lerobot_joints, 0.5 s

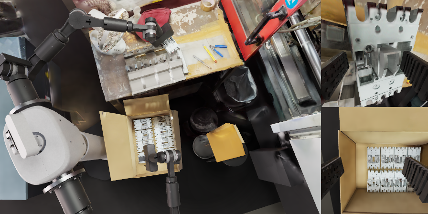R joints -24 52 13 -105 91 93 -92, 317 -265 9, -31 14 -94, 37 93 2, 79. L joints -16 82 43 -49 -123 56 -124, 782 277 96, 32 -6 -95, 95 5 31, 67. Camera 413 -279 1342, 10 17 -98, 86 -51 0
{"right_j1.pos": -24.3, "right_j2.pos": 52.5, "right_j3.pos": 12.9, "right_j4.pos": -105.1, "right_j5.pos": 90.9, "right_j6.pos": 92.7, "right_j7.pos": -92.5, "right_grip.pos": 99, "left_j1.pos": -16.4, "left_j2.pos": 81.7, "left_j3.pos": 42.9, "left_j4.pos": -49.3, "left_j5.pos": -123.4, "left_j6.pos": 55.5, "left_j7.pos": -123.6, "left_grip.pos": 84}

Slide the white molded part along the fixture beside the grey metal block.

{"right_j1.pos": -24.3, "right_j2.pos": 52.5, "right_j3.pos": 12.9, "right_j4.pos": -105.1, "right_j5.pos": 90.9, "right_j6.pos": 92.7, "right_j7.pos": -92.5, "right_grip.pos": 99, "left_j1.pos": -16.3, "left_j2.pos": 81.6, "left_j3.pos": 43.0, "left_j4.pos": -49.6, "left_j5.pos": -123.0, "left_j6.pos": 55.0, "left_j7.pos": -123.9, "left_grip.pos": 14}
